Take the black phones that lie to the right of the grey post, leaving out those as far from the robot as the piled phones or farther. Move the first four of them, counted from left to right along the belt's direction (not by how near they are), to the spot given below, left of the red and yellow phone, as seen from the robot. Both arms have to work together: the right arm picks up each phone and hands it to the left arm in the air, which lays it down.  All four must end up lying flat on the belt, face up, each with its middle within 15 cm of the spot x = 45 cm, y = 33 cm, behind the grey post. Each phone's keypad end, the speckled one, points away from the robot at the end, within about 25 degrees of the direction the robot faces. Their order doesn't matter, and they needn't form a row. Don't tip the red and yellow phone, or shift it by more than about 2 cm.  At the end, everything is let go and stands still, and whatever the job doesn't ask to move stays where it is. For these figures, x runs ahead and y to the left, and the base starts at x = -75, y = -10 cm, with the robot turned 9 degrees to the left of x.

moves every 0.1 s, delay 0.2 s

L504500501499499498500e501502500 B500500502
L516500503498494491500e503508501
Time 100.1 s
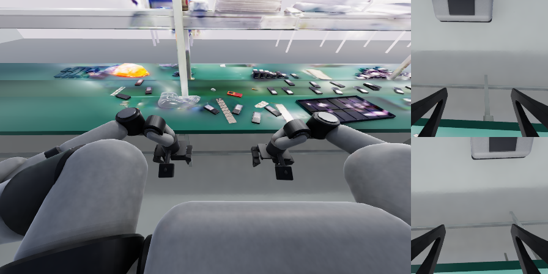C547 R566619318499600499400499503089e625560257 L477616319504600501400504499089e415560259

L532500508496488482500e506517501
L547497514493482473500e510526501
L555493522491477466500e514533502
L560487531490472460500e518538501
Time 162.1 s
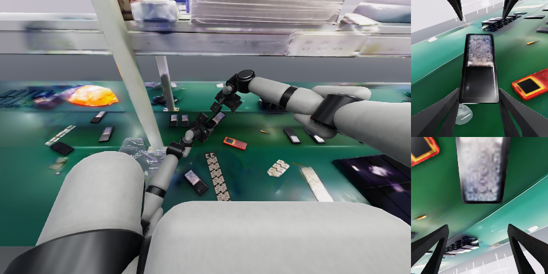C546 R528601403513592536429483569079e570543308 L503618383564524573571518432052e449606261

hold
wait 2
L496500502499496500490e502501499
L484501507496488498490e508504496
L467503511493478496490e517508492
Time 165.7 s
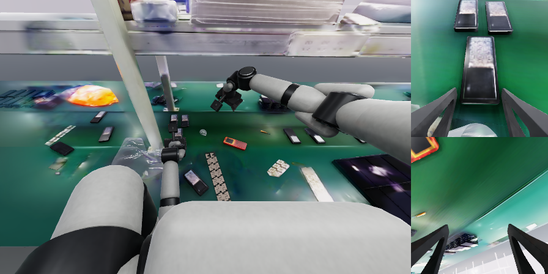C546 R528600403513592537429483568080e570542308 L457640375491557581599500511062e472612253

L504478487
L509477481499501500519
L509477476499500500519
L510477475499500500511
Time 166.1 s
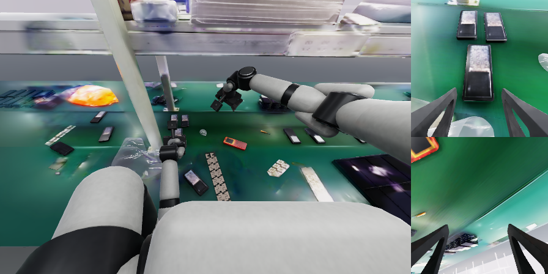C546 R528600403513592537429483568080e570542308 L458632372491556582599499511066e472613251

L511478475
L509484480
L506488485
L502496491e505500494
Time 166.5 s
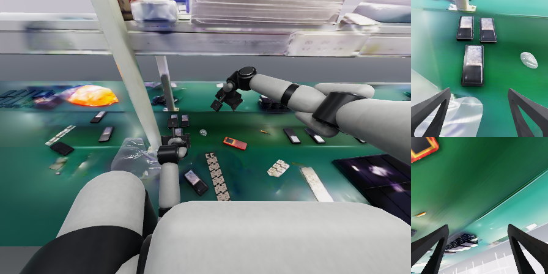C546 R528600403513592537429483568080e570542308 L462622364492556582599498511080e473613246

L500499496e505500497
L501502498
L502501499
L501501498
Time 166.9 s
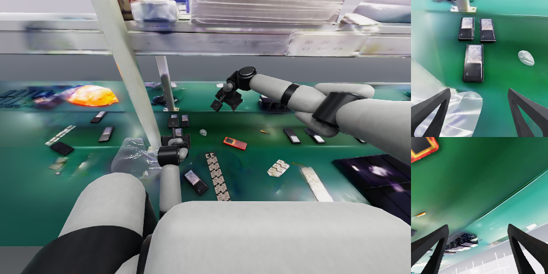C546 R528600403513592537429483568080e570542308 L463620361491557582599500511080e474613244

L501501498
hold
hold
hold
hold
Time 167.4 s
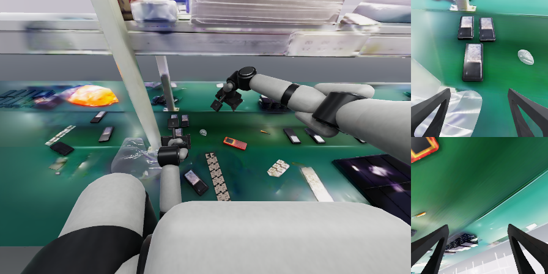C546 R528600403513592537429483568080e570542308 L463620360491557582599500511080e474613244

L502500502501501501500e498500499
L508498507504505501500e492500499
L515497514507510501500e484500499
L521499519509516502500e476499500
L526499521510520502500e470498501
L529497520511522502500e465496502
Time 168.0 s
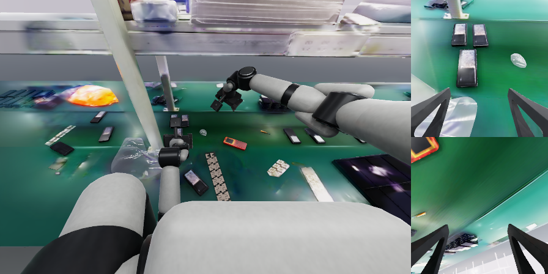C546 R528600403513592537429483568080e570542308 L467619364498552586600500502080e471613243

L528498516512524502500e462493503
L526500510511525503500e460491502
L523501505510525503500e459489504
L519501501510524503500e460486505
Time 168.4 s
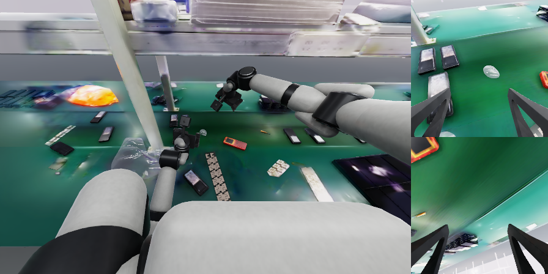C546 R528600403513592537429483568080e570542308 L480618371526537589595504470080e458611244

L512502497509521503500e463485505
L507502494507519503500e468485505
L503501494505516503500e474486505
L499500496504511503500e480489505
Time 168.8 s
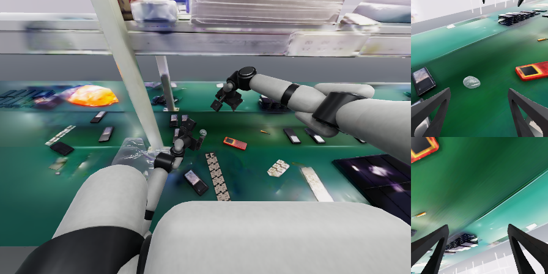C546 R528600403513592537429483568080e570542308 L489618370553527580580513442080e444607245

L498500498503506501500e487492503
L497500500501503500500e494496502
L497500501
L497499502
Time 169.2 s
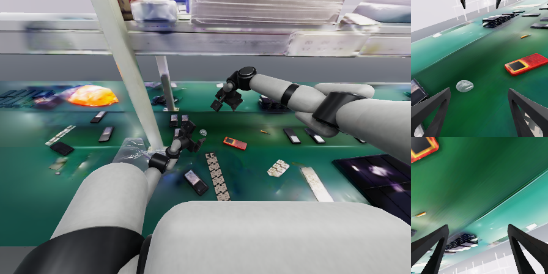C546 R528600403513592537429483568080e570542308 L490618368564525573571518432080e438603246

L497499502
L497499502
L497499502
L498499501
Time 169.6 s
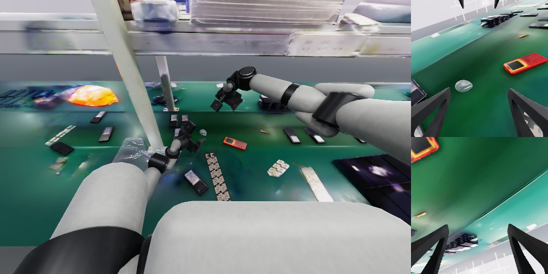C546 R528600403513592537429483568080e570542308 L490618368564525572571518431080e437603246

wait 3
B502506500
B504510500
B505514500
B506517500
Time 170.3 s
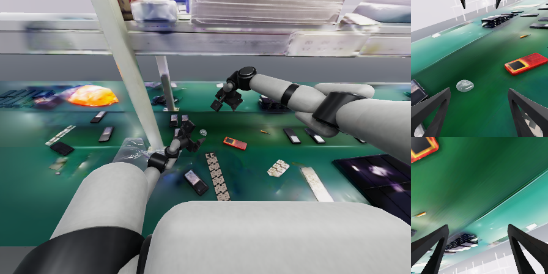C546 R527600403513592537429483568080e569542308 L489618369564525573571518432080e436603247

B506518500
B506518500
B507518500
B507518500
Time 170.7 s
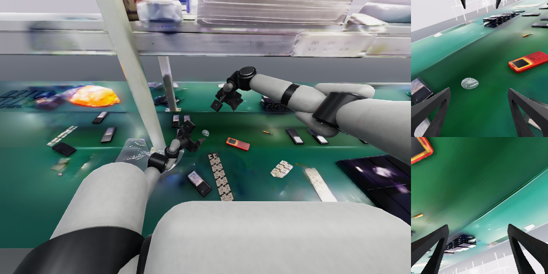C547 R530601400513592537429483568080e573543305 L492620366564525573571518432080e440605243

B507518500
B506518500
B506518500
B506518500
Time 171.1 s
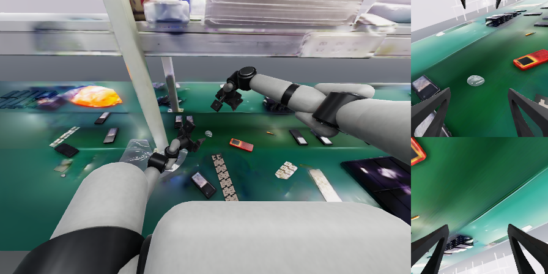C546 R532598405513592536429483568080e574540309 L494616370564525573571518431080e441601248

B506517500
B505513500
B504508500
hold
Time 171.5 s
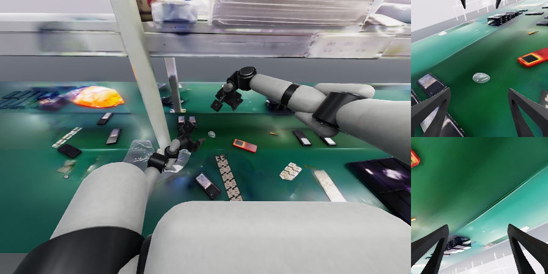C546 R531599403513592537429483568080e574541307 L492618368564525573571518432080e440603246

hold
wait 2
R499501497500498500500e503500499
R496505491499492497500e506501497
R494512481498483494500e511501495
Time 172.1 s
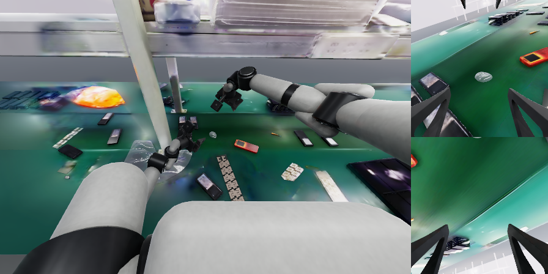C546 R530599403512592537429483568080e573541308 L492618368564525573571518432080e440603246

R493521470497476492500e516501493
R495528459495471491500e520502491
R498530450493469490500e522501489
R501533441490467490500e522501488
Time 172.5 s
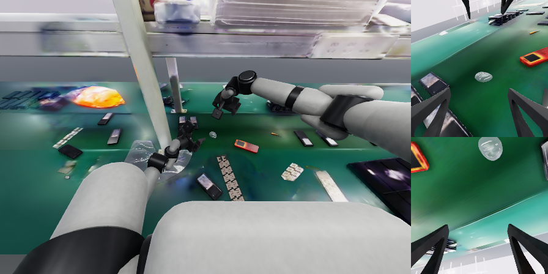C546 R526604393510593536412492547080e578541306 L492618368564525573571518432080e440603246

R505533435489468491500e521500488
R510530436488471492500e520499488
R512525441489475493500e517499489
R510518454491482496500e513499491
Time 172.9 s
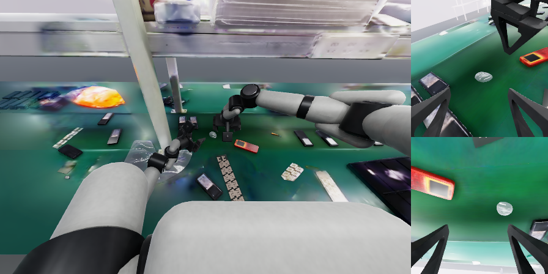C546 R526617368509596526400509502080e586542301 L492618368564525573571518432080e440603246

R507510471494489498500e508499494
R504504489498496499500e504500497
R501501498
hold
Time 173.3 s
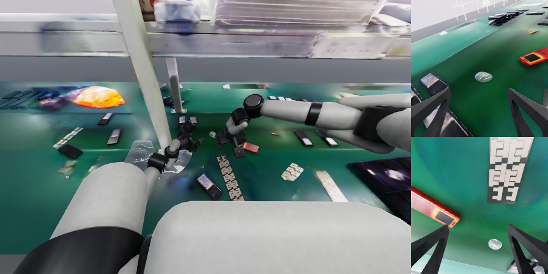C546 R529624352510598517403514478080e590542298 L492618368564525573571518432080e440603246

hold
hold
R489505491498496501500e496503502
R462516467494485502500e484509508
R432526437489473503500e469516515
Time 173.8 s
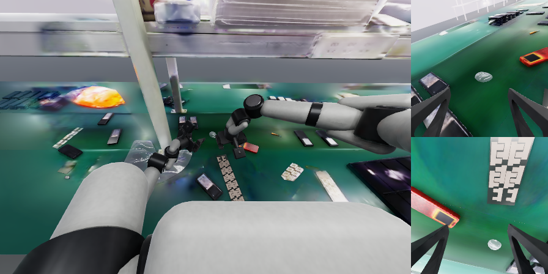C546 R529624352510598517403514478080e589542299 L492618368564525573571518432080e440603246

R418527416486466504500e459520517
R428517420488468505500e460517514
R454508445492479504500e472510509
R480502477497491502500e487503504
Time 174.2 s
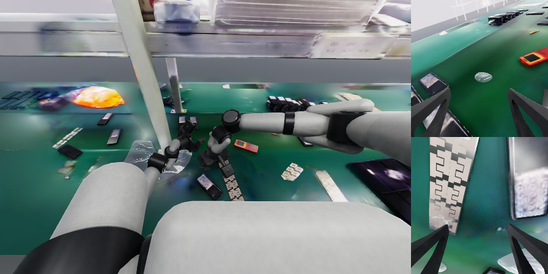C546 R503634323502600503420504439080e579548303 L492618368564525573571518432080e440603246

R496500496
hold
hold
hold
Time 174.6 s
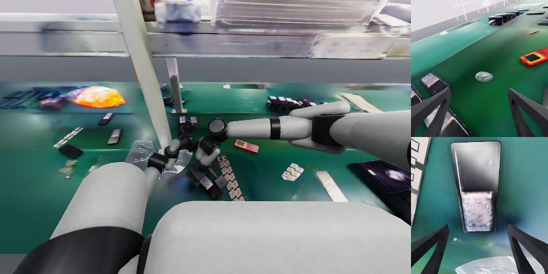C546 R498635316500600500426500433080e573550305 L492618368564525573571518432080e440603246

R498503503500499500493
R497505505500498500493
R494507507500498500495
R491508505499498500500
R493510503
R495510500
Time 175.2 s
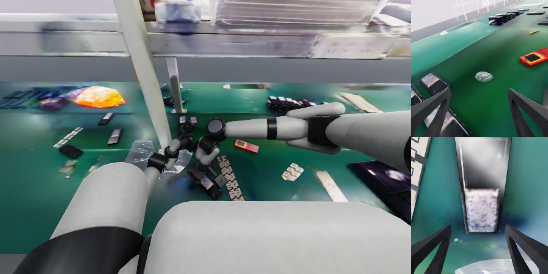C546 R498637318501600500427501431073e572551305 L492618368564525573571518432080e440603246

R497509499
R498508499
R499504499500500501460
R499501499500500501460
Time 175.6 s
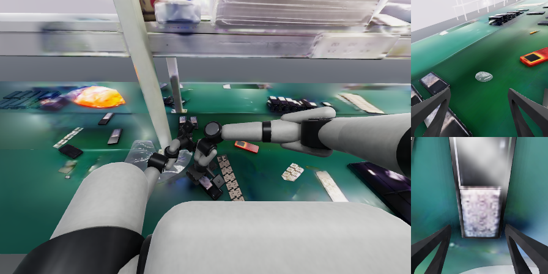C546 R496641319502600500428501431073e569554305 L492618368564525573571518432080e440603246

R499500500500500500474
R499500500500500500481
R499500500500500500481
R499500499500500500481
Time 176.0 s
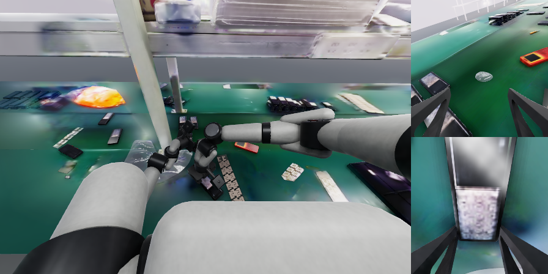C546 R496642319501600500428501431052e569554305 L492618368564525573571518432080e440603246

R500495500
R500490501
R502482504501504501490
R506477510503508501490
R512476517505514501490
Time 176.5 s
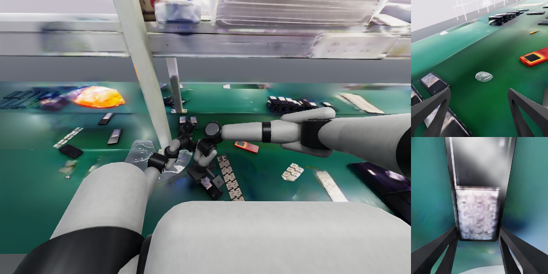C546 R496640318500600499427500431052e570553305 L492618368564525573571518432080e440603246

R515479521505517501490
R517480521505519501490
R517481521506519501490
R517480520506519501490
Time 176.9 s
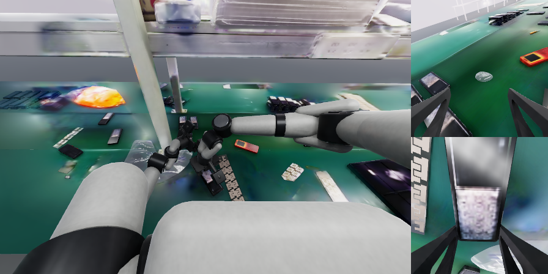C546 R499631324498600504415500447052e577547304 L492618368564525573571518432080e440603246

R517480521505519502490
R517480521505519502490
R517481520505519501490
R517481520505519501490
